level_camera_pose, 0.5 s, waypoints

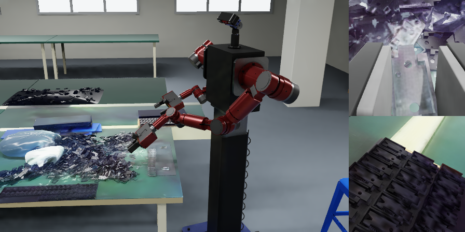R -97 761 2205, -85 41 -33, -46 -28 84, 78. L -221 783 1663, -75 64 -18, -24 0 97, 18. Camera 855, 0 34 94, 100 0 0
R476690801415541467454472584078 L445696666425564482476500597018

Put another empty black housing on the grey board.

L473702656426567494493501600015
